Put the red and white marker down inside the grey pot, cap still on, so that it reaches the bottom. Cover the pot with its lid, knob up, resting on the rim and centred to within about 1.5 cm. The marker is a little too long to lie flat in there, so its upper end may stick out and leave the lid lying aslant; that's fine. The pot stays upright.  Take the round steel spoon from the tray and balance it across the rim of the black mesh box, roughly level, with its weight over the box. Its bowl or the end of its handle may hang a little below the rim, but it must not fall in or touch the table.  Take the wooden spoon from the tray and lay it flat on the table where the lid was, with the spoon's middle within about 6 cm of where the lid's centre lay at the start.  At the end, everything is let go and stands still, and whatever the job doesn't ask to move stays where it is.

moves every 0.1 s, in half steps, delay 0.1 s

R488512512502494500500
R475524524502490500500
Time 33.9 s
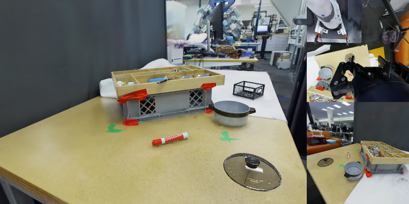C520 R571488312502596472438480424088e681403294

R458540541504482501495
R445552555504476499495
R440552560505476497495
R434552563505474497500
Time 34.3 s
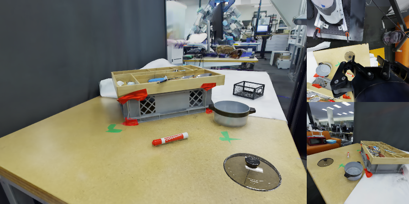C520 R566495317504597475445481419083e674401297

R429552566505474497500
R429550568505472497500
R429550568505472497493
R428552570504472499493
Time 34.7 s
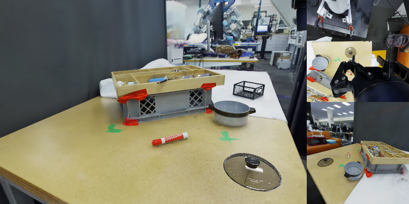C520 R558503325508597478455484412082e660398304

R429552568506472499495
R429552568506472499500
R427552568506472499500
R427552568504472499500
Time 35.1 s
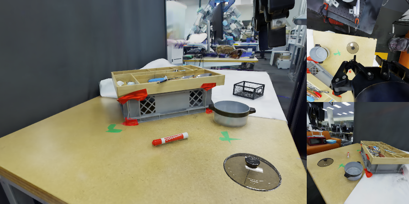C520 R549511333510598482467486407076e646398311

R426552570504472499493
R426554572504472499493
R426554570506472499494
R426554570506472499500
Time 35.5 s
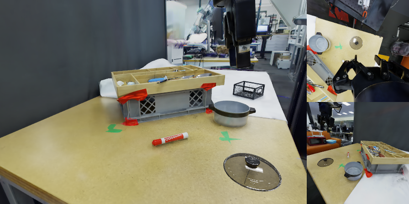C520 R540519341513598486479489403069e634400318

R426554570506472499500
R426554570506472499500
R426554570506472499493
R426556572506472501493
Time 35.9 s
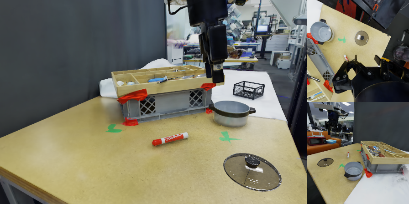C520 R532528349515598491492492401067e622405324

R426554570504472501495
R426556572506472501500
R424556571506472499500
R424554571506474499500
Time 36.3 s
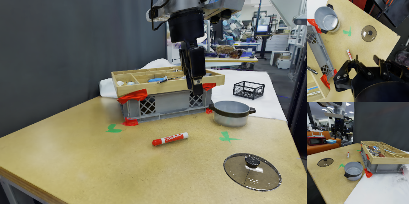C520 R523536358516599495505494400062e612412330

R424558569506472499493
R427560568506472499493
R433560565506472501494
R446546551506478501500
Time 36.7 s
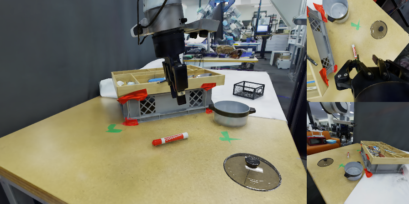C520 R515544366517599499517496402055e604420335

R460544539506482501500
R472538531506482501500
R479536527506484501500
R484532523506484501500
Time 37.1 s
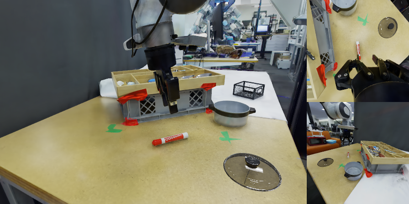C520 R511552369517599501525497403055e599426337

R486526522504486501500
R486522520504488501500
R487518518504490501500
R487516518506490501500
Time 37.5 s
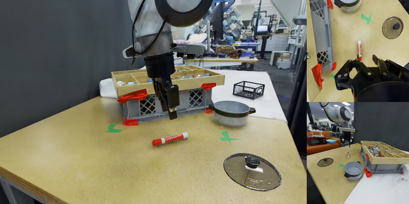C520 R511556370517599502529497404055e597428338

R487516518506490501500
R489514518506490501500
R489510516504492501500
R489504514504494501500
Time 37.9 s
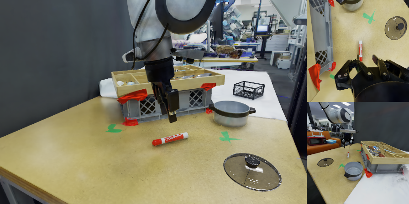C520 R511558371517599504532498405055e596429339

R488500512504496501500
R488498512
R490496512
R490498512
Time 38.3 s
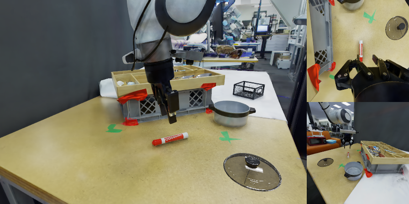C520 R511559372517599504532498405055e596430339

R492498511
R493500507
R495500503
hold
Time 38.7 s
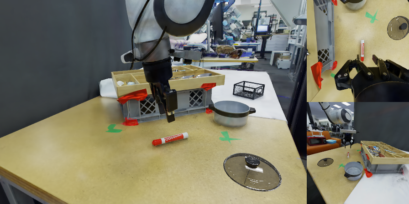C520 R509558373516598506533500406055e596430339

hold
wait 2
R504518501
R506536501
R508558503500498500500
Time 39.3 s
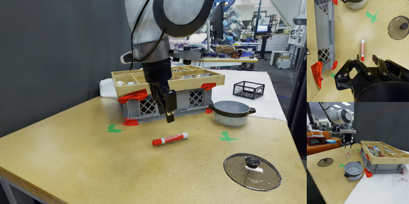C520 R509560373516598506534500406055e595431339

R508570503
R506570503
R504554503
R502542502
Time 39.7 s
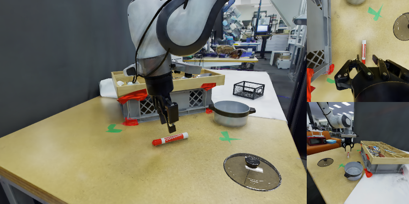C520 R511570374517598506535500406055e592435340

R500530502
R500524502
R500522502
R500520502
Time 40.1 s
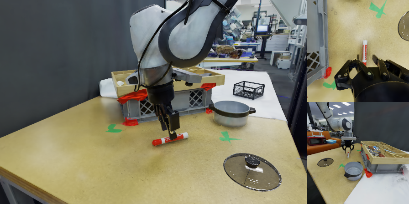C520 R511574374517598506535500406055e591438341

R500518500
R500518500
R500520500
R500516500
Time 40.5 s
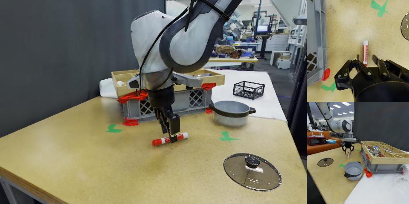C520 R512577374517598506535500406055e590439342

R500510500
R498504500
hold
hold
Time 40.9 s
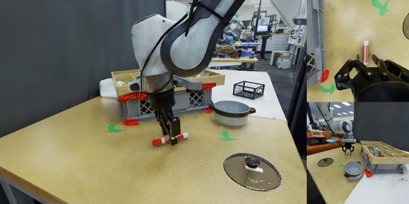C520 R512578374516598506535500406055e590440342

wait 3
R500500500500502500460
R500502500500502500460
R500502500500502500460
R500502500500500500460
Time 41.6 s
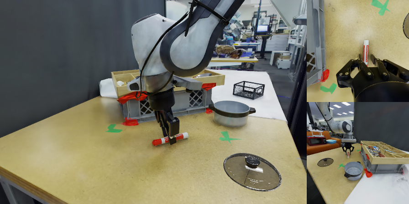C520 R512578374516598506535500406033e590440342

R500500500500500500467
R500500500500500500477
R500500500500500500484
R500500500500500500484
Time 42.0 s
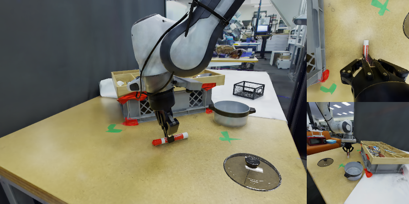C520 R511578374516598506535500406016e591439342

R500500500500500500484
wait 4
R504476501500500502490
R506450503
R524410513496502511490
R545376520495504517490
R582360529490504523490
R612358531487504526490
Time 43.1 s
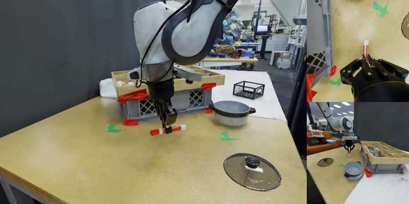C520 R511567379510599506532503405016e596432342

R603396515488502520490
R606424507489500516490
R600446500489500516490
R599454502489498518490
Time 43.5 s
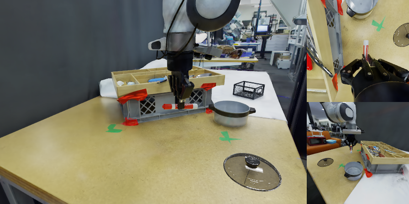C520 R523554386500600503530502405016e609420343

R581462501491498515490
R588464508493498515490
R589468512493500515490
R599470516493500517490
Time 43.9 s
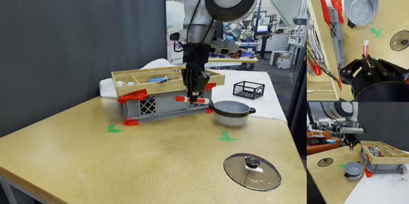C520 R533550390493600499529501404016e617414343

R583474511494498513490
R587474514496498513490
R587472516496498513490
R594472519495500515490
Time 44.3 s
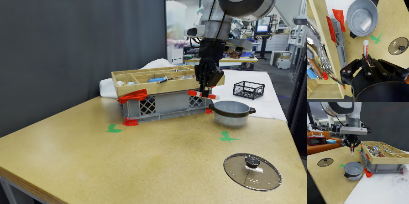C520 R544549395487599497527500404016e624410343

R579476512496500513490
R583476515497500514490
R583476515497498516490
R586478518497498516490
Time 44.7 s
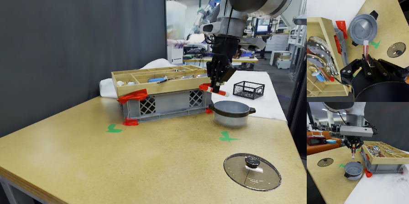C520 R554547401480598494526500403016e630408343

R579478514497498514490
R567490510500498512490
R553500502498498512490
R543508496498498512490
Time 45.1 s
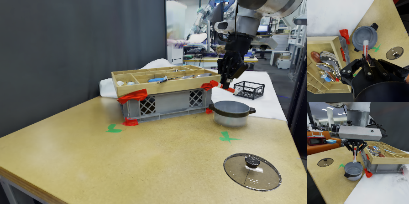C520 R563546405474596493525499403016e634406343

R537510497498498510490
R531510498501498508490
R527510497501498508490
R521510496501498508490
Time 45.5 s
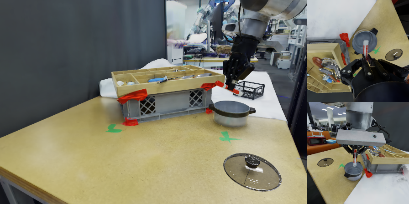C520 R568548407471595492524499403016e636406344

R521510496501498508490
R521510498499500508490
R519510497499500506490
R515506495
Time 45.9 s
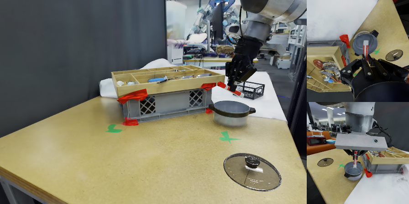C520 R570549407468594491524499403016e636407345

R512504492
R506500491
R506498491
R506498491
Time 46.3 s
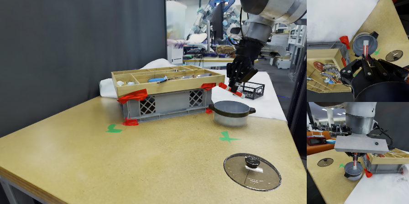C520 R570550407468594491524499403016e637407345

R506498491
R507498493
R507498493
R505496497
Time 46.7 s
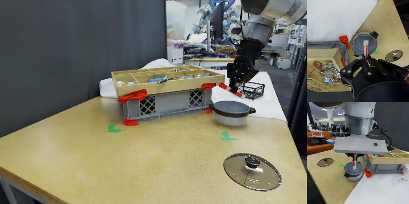C520 R571550407467594491524499403016e637407345

R503494496
R500494498
R500494498
R500496498
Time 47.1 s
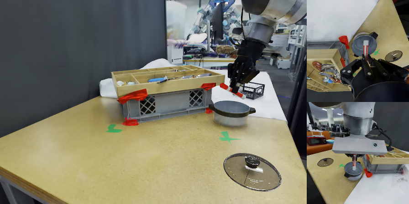C520 R571550407467594491524500403016e637407345

hold
hold
hold
hold
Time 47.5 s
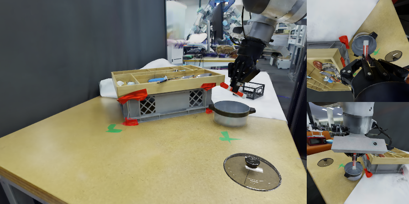C520 R571550406467594492524500403016e637407345

hold
R498522500
R498542500
R498564500
R496576501
R493578503
R493570505
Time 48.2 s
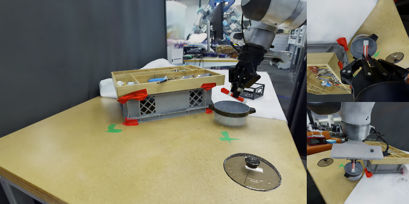C520 R572557405468594492524500403016e636409349

R490558508
R488546512
R485538516
R485532518
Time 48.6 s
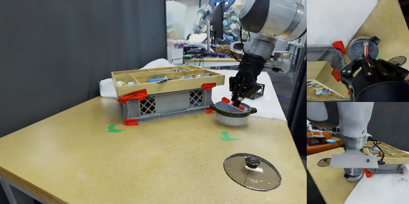C520 R573563404468594491524499403016e634412354

R485532516
R485532516
R487532516
R487526516
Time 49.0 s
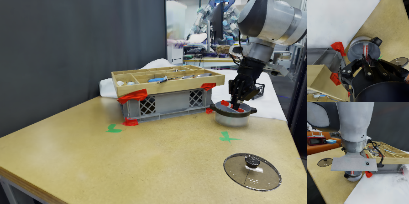C520 R573566404468594492524499403016e634414356

R487522516
R487516514
R487514514
R487512514
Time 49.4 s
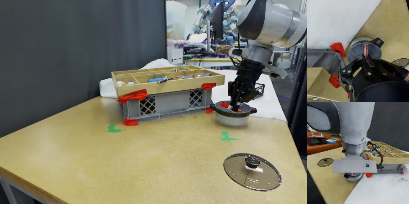C520 R573567404468594491524499403016e633415357

R487512514
R490512512
R494510509
R497506504
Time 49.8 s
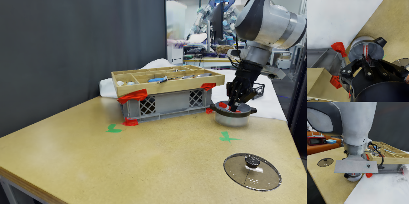C520 R571568406467594491524500403016e633416359

hold
hold
R500496498
R500496498
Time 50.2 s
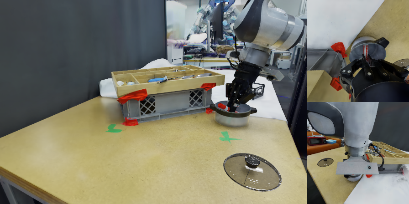C520 R571569406467594491524500403016e633417360

R502496498
R502496498
R502496498
R502496498
R502496498
R502496498
R502496498500500500522
R502496498500500500522
R503498496500500500522
R503500496500498500514
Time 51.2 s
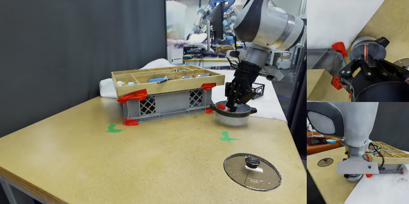C520 R571569407467594492524500403033e633417360

R503500494500498500505
R503500494
R503500494
R503500496
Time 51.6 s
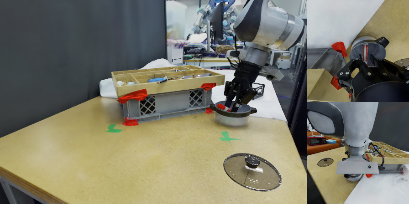C520 R571569406467594491525500403038e633417360

hold
hold
hold
hold
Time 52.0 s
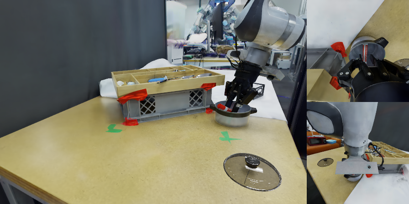C520 R571569406467594491525500403038e634416359

R500476500
R500454500
R496418479501500494500
R492390456500502488500
R489402427501502484506
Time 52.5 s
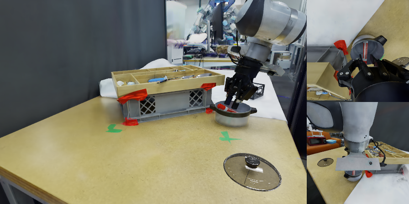C520 R570561406467594492525501403038e634412353

R487424404504502480506
R489452392504502480505
R499476418501502484500
R501490427501502486500
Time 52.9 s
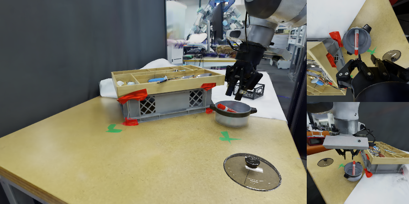C520 R566552392474596494526501403044e634405340

R499498431503502486500
R492504421503502486500
R491502437504502491500
R488500435504504491506
